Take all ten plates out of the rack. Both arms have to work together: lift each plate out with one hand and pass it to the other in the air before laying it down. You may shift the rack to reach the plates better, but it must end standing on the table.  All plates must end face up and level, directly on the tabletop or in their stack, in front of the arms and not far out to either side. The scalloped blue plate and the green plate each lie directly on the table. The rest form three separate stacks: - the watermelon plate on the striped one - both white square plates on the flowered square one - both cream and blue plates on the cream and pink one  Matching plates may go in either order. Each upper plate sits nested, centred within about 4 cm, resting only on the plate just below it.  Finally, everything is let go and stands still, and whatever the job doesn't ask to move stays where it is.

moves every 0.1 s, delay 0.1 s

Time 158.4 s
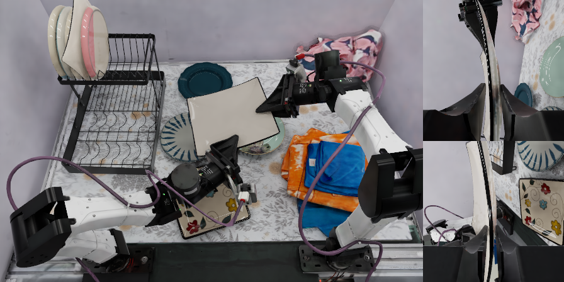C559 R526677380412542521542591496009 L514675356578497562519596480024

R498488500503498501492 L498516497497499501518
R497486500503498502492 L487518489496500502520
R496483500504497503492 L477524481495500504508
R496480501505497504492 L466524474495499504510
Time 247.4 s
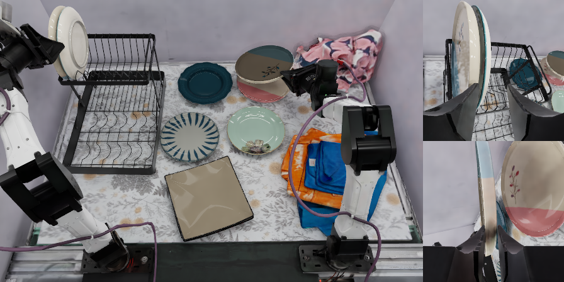C559 R557710443471537588528591471014 L394646415529516594591466478036

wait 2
R501508500500499501490 L501501501
R503516501499498503490 L502501503
R504527501499497504490 L503501506
R506537501498496505490 L503502509499501500500
R506546501497497505490 L503502511
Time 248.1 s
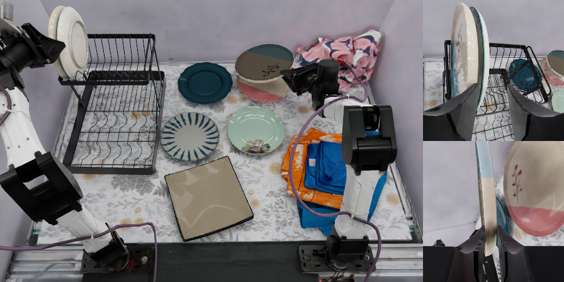C559 R558709444468535588527593474014 L395646416529516594591466478036

R505555499494498504490 L503503511
R503555496493499503490 L502506511
R501551494494499503490 L502506511
R501549493495499503490 L501506512
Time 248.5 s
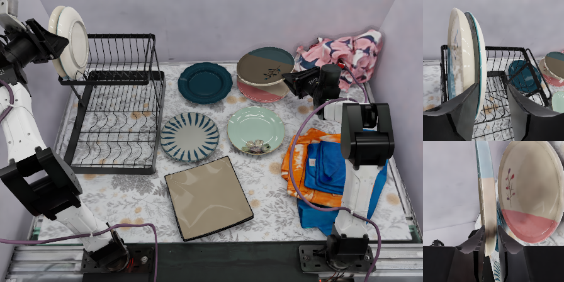C559 R560715445466534588526593474014 L397646420531516594591467476036

R501551491495499502490 L500506512
R503555490493500502490 L500506513
R503558489492500502490 L499506514
R503559488491500502490 L498506512
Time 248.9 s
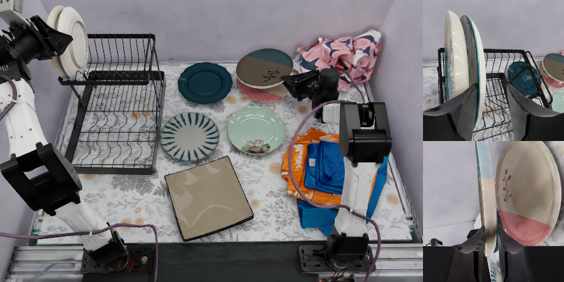C559 R560719445465531588526594477014 L398647423531516594591466475036

R503558488492500502490 L498506511
R503556487492501501490 L497505507
R503554487492501501490 L496504506
R502549487492501501490 L493505504500498500487
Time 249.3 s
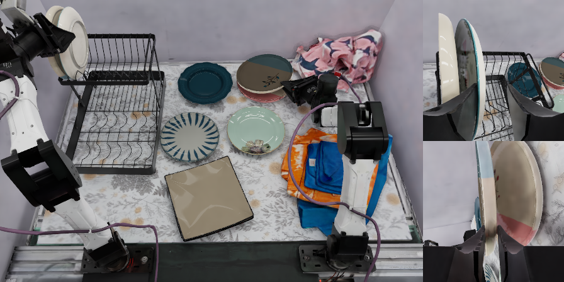C559 R560726445465532588525594476014 L399647426532516593591466475036

R503545488493501501490 L492506504499498501487
R502540488493501501509 L491506503499498500477
R502539488492501501500 L493505501500500500486
R501538488490501500514 L495504499500500500488
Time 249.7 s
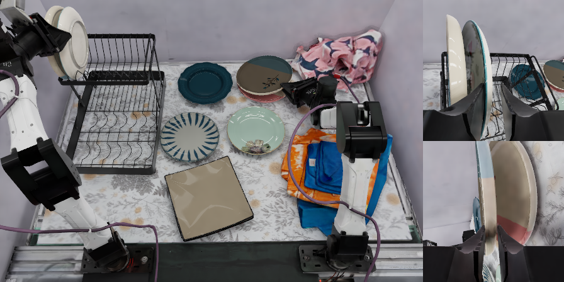C559 R560726445465530589525594478014 L397648427528517594592466478015

R501540488486501498513 L499503497
R500543487478501492515 L499501497500502500491
R499542487473502487505 L499499497500502500491
R500538487468503481509 L499494497500502500491
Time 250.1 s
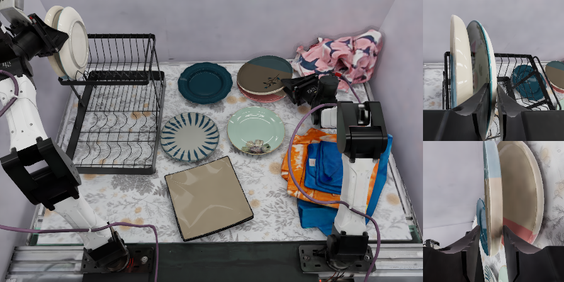C559 R561725446465530589526594478030 L396648427528517595592466479009

R500534485466503478506 L500489497
R499537480467502478507 L501481496
R500546473466502479500 L502473495
R504557465468502484500 L503465494503501501492
